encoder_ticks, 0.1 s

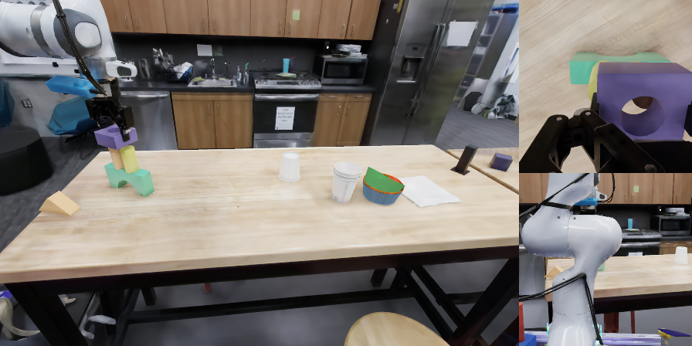R joints -3 3 3 -112 1 117 16, 578 9 180, 0 2 -100, 28 96 2, 73. Camera -56 -470 470, 86 8 -51, 11 -99 3
2017,2086,2085,773,2058,3384,2232,73

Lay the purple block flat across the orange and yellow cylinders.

2015,2085,2083,764,2045,3390,2227,33
